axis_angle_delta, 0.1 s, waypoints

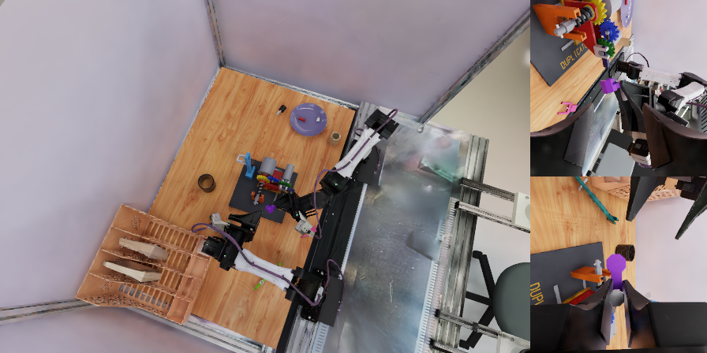R 254 50 184, 72 56 -41, 50 -2 86, 14. L 312 125 214, 0 -92 -40, -3 -40 92, 59. Camera 214 303 1349, 10 -28 -95, -94 -34 0

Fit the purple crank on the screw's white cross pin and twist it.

right position: 1.7 1.4 2.1; rotation: 0.35 -0.13 -0.93 16.5; gripper: 0.0
left position: 0.6 1.3 -0.4; rotation: 0.35 0.84 0.42 13.8; gripper: 5.9
